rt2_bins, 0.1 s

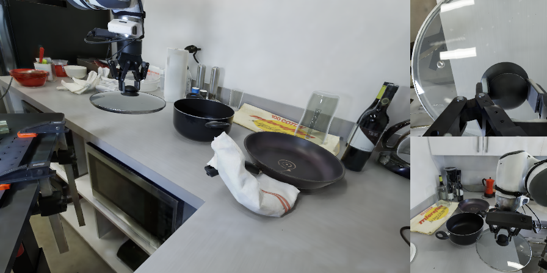R 392 213 164, -3 -2 -100, 93 37 -3, 47. Camera 309 -514 352, 44 79 -43, 90 -42 13

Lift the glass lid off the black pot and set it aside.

0 127 128 117 128 128 125 235
